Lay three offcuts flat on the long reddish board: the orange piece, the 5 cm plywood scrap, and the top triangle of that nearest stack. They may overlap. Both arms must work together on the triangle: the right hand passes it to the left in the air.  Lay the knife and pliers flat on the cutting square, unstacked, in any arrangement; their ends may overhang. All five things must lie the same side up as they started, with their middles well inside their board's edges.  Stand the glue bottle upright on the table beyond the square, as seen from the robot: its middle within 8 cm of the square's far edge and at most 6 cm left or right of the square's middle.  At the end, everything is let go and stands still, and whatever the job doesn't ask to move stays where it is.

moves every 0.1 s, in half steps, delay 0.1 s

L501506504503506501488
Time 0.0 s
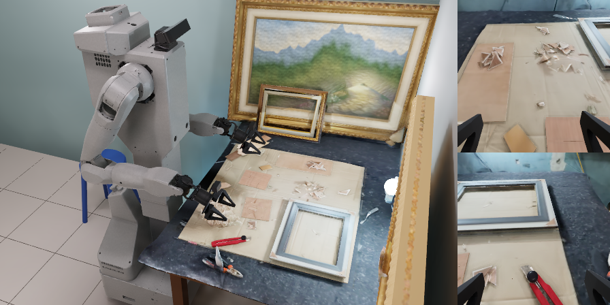C535 R506798564587535466464501407089e358787625 L544798681588537470466502406089e394786733

R496508499 L503506509503512503487
R496508499 L504518518509526507493
R498506501 L508526529513534508500
L509530531513538508500
L508526529513532508500
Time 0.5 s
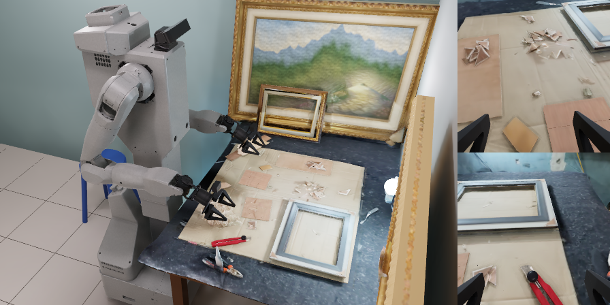C535 R506798564587535466464501407089e358787625 L544805684576545454447504415076e400785745

L507524525513532508500
L507518521508526506500
L510520522509530507500
L509518520508524506500
L510520522510528505500
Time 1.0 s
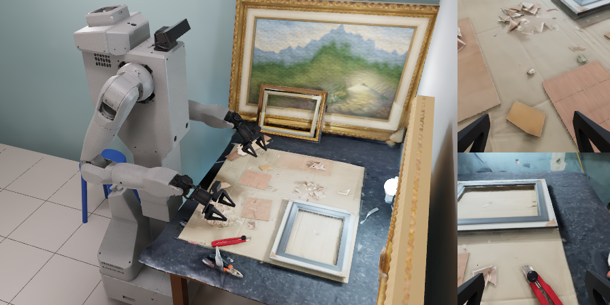C535 R506798564587535466464501407089e358787625 L544811688561554442429504430076e411781762

L510514517510522503500
L510520517508526506500
L511526519511532507500
L511532513509530507500
L522528513510524503500
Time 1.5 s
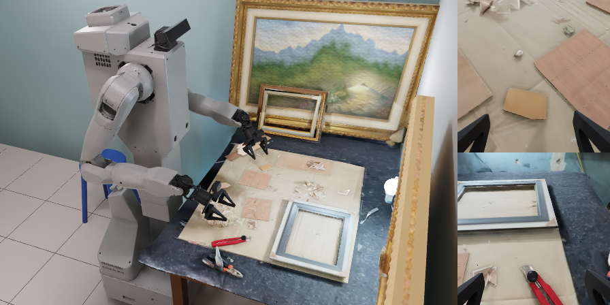C535 R506798564587535466464501407089e358787625 L544819691541563434414503449076e424776774

L521520499504512501500
L512516487
L507506491
L504500494
L504496501
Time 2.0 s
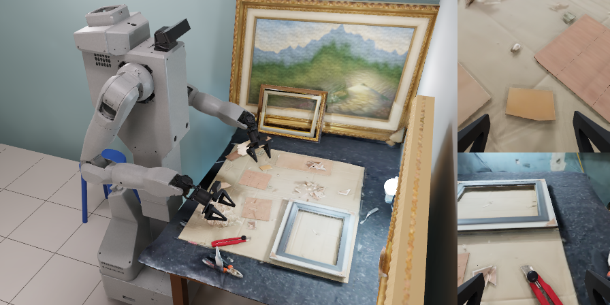C535 R506798564587535466464501407089e358787625 L547823690535565432410502456076e432775777

L504496501
L503496501
L502496499
hold
L502496499
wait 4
L503504497
L504508492
L506508492
L505510490500502500500
L505510490
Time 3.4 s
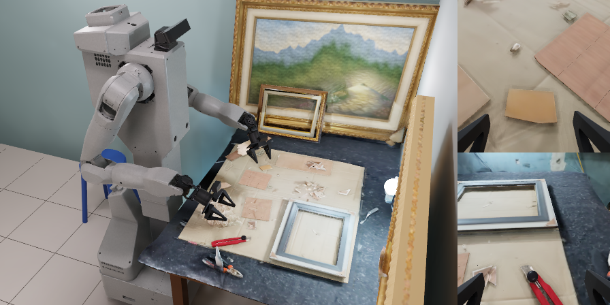C535 R506798564587535466464501407089e358787625 L548824689535565432410503456076e433775776

L506510492
L505510490
L507510489
L505508490
L507508491500502500500
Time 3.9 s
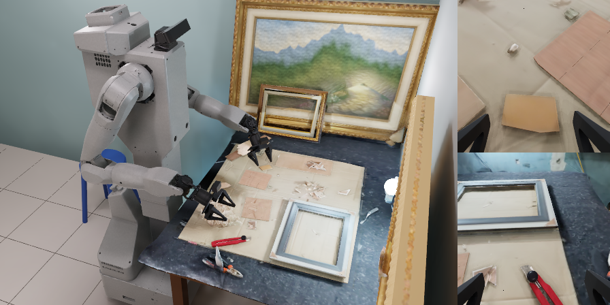C535 R506798564587535466464501407089e358787625 L549827687534565432410503457076e435777775

L507510491
L506510492
L506508492
L505510490
L505510490
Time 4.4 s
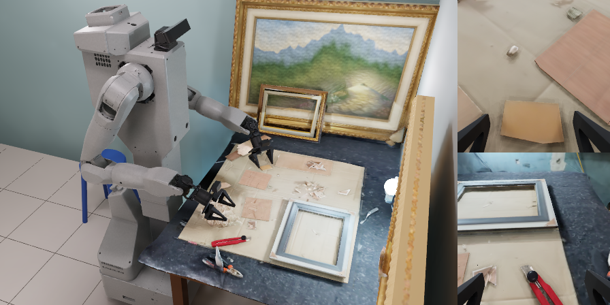C535 R506798564587535466464501407089e358787625 L550829686534565432410503457076e436778773

L504510492
L501512497
L500514500
L500514500
L500518500
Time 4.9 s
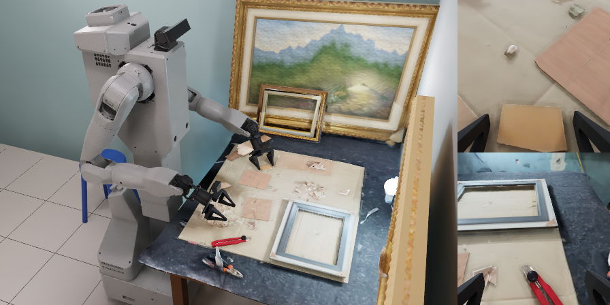C535 R506798564587535466464501407089e358787625 L551831685534564431409503458076e437779772

L497520499
L500500500500500500500
L500500500
hold
hold
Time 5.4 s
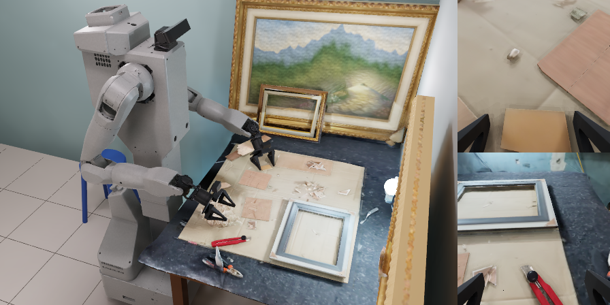C535 R506798564587535466464501407089e358787625 L552831684535563431409504458076e438779771

L498502501500500500471
L500502500500500500471
L500502500500500500483
L500502500500500500492
L498500501500500500492
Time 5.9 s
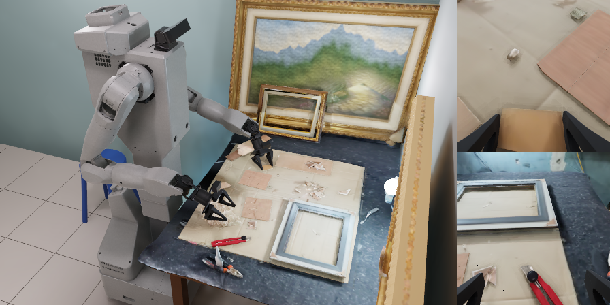C535 R506798564587535466464501407089e358787625 L552831684535563431409504458057e438779772

L500498500500500500492
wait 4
L500484500
L498468501
L509438507500504500490
L522416515500508500490
L561436533502518499490
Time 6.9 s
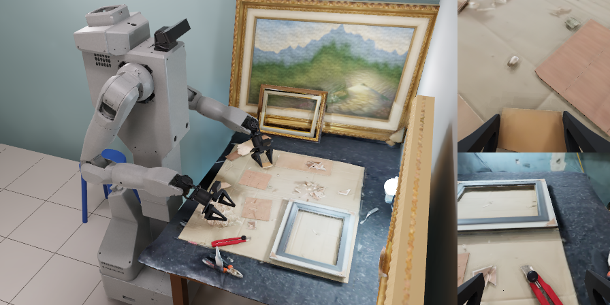C535 R506798564587535466464501407089e358787625 L551823685532564430408502460057e441777773

L561466529501516497490
L579486538502516495490
L557490529499514498490
L559510530501518502490
L572516536500518500490
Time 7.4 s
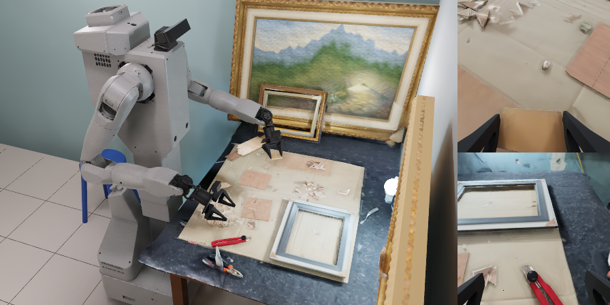C535 R506798564587535466464501407089e358787625 L565819692521564426403502474057e455772777

L560510525501512497490
L546516522501504496490
L524532506499506498490
L508552506
L500546500
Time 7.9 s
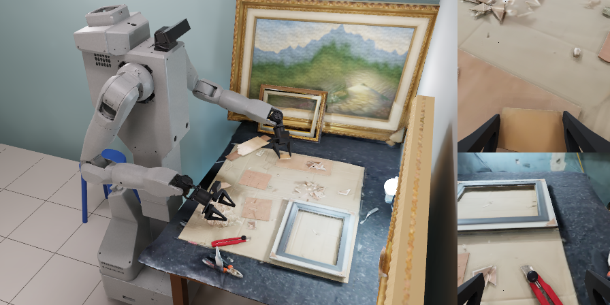C535 R506798564587535466464501407089e358787625 L575827697516565426402503481057e465771775

L501522496
L501516497
L501506497499500498514
L499504498500500500512
L497502499500500500509
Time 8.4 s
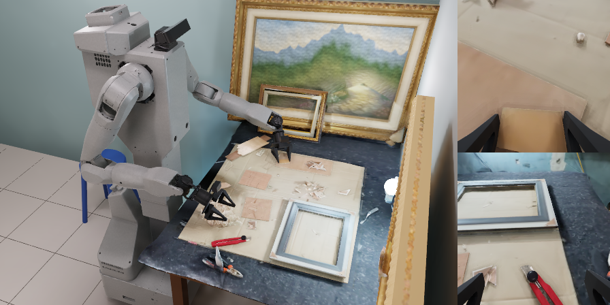C535 R506798564587535466464501407089e358787625 L575830697516564425402503481067e465773773

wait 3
L501484502
L499470504
L493442505502504499500
L486422507503508497500
L452428485508526493489
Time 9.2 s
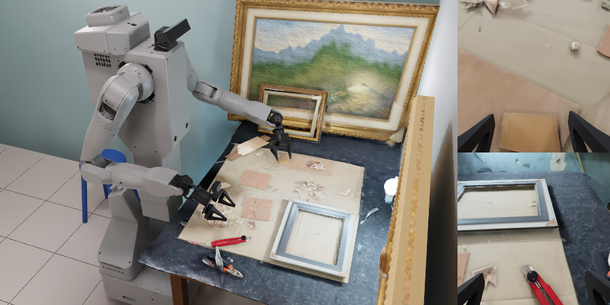C535 R506798564587535466464501407089e358787625 L573821696515565425401504484067e465770776

L423450464514542491489
L399482443518552491494
L399496438517554490500
L404500439517554488500
L411494441516552486500
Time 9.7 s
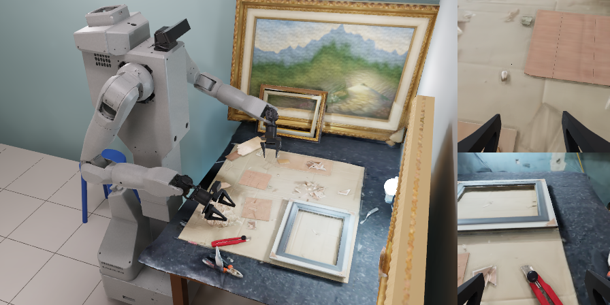C535 R506798564587535466464501407089e358787625 L549817683490574434404510526056e468764782

L413490440516552486500
L413490440517552488500
L411492436517554488500
L411492436514554486500
L414490433514552486500
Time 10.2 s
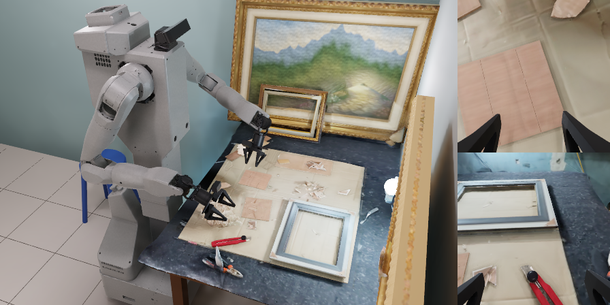C535 R506798564587535466464501407089e358787625 L528818671472584454425511565056e473764779

L411492430513552489500
L419492433511548490500
L428490436511544490500
L438494446509538490500e545506454
L446496449507534491500e550498457
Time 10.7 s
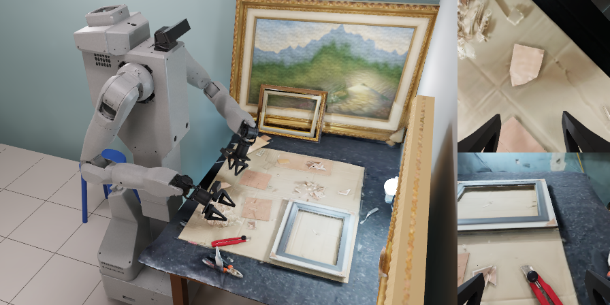C535 R506798564587535466464501407089e358787625 L503819655465592481462504592056e481770767

L461502463506528492500
L475506473506520492500
L484514480502510495500e526494484
L486522490e527486497
L500514500
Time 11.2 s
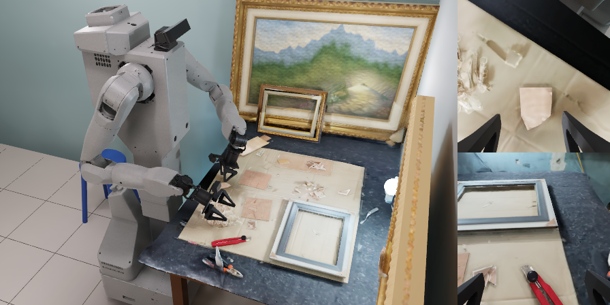C535 R506798564587535466464501407089e358787625 L494821649466594489478503597056e487770760

L520500508
L510498505
hold
hold
hold
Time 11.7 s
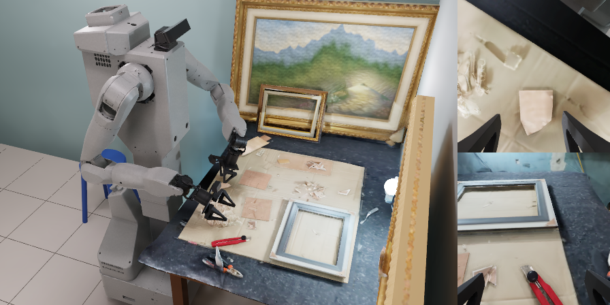C535 R506798564587535466464501407089e358787625 L496822649466594489477503597056e489769760

L501506502
L501512502
L499512503
L500514500e518484504
L500514500e521482505
L506510504
L515504501
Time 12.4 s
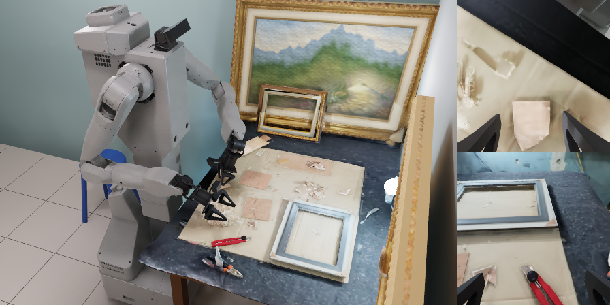C535 R506798564587535466464501407089e358787625 L495826650466594490478502597056e491767761

L504510501
L501512502
L498512501e513490502
L500514500e515488501
L503510503
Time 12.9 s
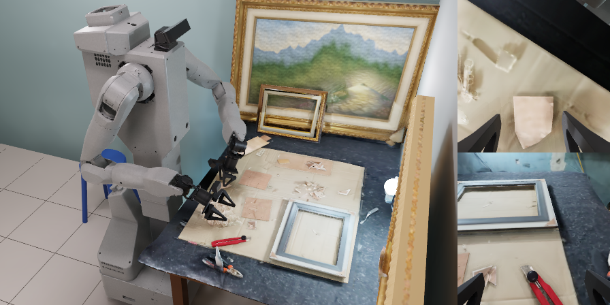C535 R506798564587535466464501407089e358787625 L494829650466594491478502598056e491767761

L513506500
L504510501
L500512500
L498512501
L497512499
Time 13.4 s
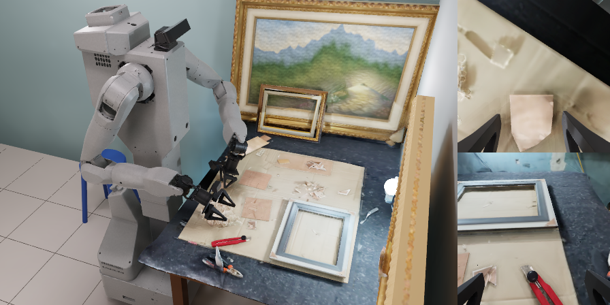C535 R506798564587535466464501407089e358787625 L496831650467594490476502597056e493766761

L499512498e506496498
L499514498e506496498
L500500500
L500500500
hold
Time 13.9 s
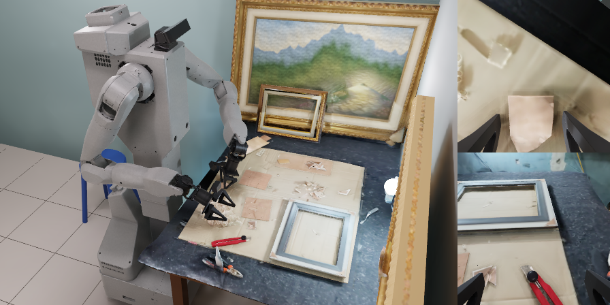C535 R506798564587535466464501407089e358787625 L496831650467594490477502597056e493765761

hold
L499502498500500500473
L499502498500500500473
L499502498500500500484
L499502498500500500492
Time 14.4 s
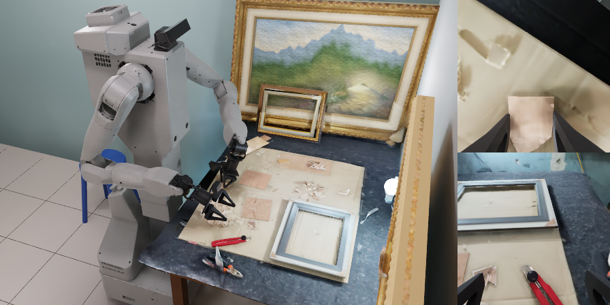C535 R506798564587535466464501407089e358787625 L496832650467594490477502597038e494765761

L499500498500500500492
L500500500500500500492
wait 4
L499484498
L499470498
L510442503500498500490
L520418508500494500490
L566428525499478498490
L602450542499466498490
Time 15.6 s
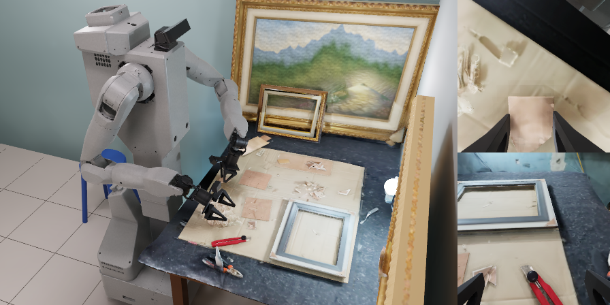C535 R506798564587535466464501407089e358787625 L498821650467594488473503596038e495762763

L624482562504458499490e510450552
L628498567504456499490e506456547
L625502566502456499490
L630496560502456499490
L622502563503456501490
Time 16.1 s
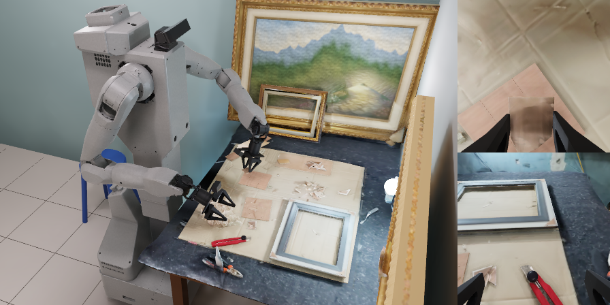C535 R506798564587535466464501407089e358787625 L532816664476594476438504578038e497753773

L621504559501456502490
L618502558501456502490
L623502558501456502490
L622500556501456502490
L621500554501456502490
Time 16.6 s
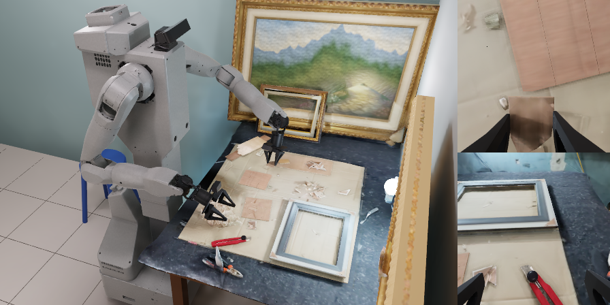C535 R506798564587535466464501407089e358787625 L559818677484594470415503553038e498750774

L615498548500460500490
L607498538498462501490e513514472
L585510531499468503490e511520466
L569524522499474503490
L533542509499486503490
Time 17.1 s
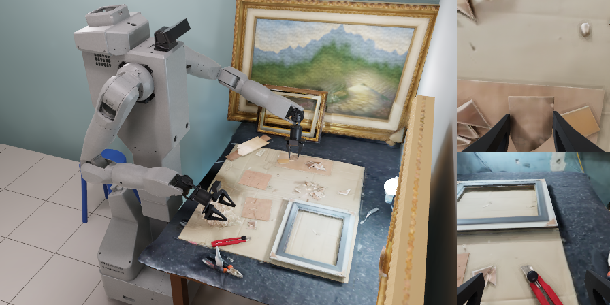C535 R506798564587535466464501407089e358787625 L588820690497594466402504520038e501752770

L513550500499494503490
L498540494
L495532491
L496520495
L497514499
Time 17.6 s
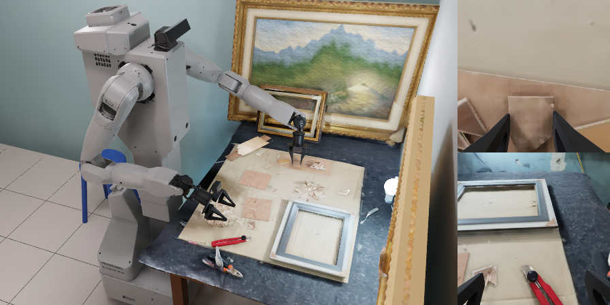C535 R506798564587535466464501407089e358787625 L590829690497594466401503516038e501755765

L497504497498502501514
L496500495498502501512
L496498495498500501509
L498498494
L495498498
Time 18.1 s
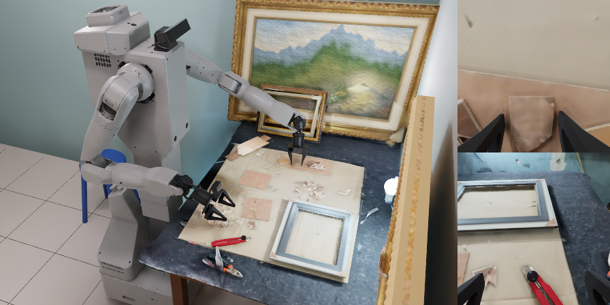C535 R506798564587535466464501407089e358787625 L590831690497594466401503516049e501756765

L497498497
L499498496
hold
hold
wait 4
R503502501498492501460 L501484504
